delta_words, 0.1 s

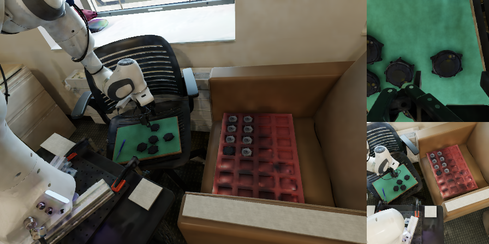R -304 742 768, 1 100 -1, 23 1 97, 79. Camera 545, -13 71 70, 98 19 0

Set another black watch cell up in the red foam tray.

R down 36 away 2 tipaway 0 close 5
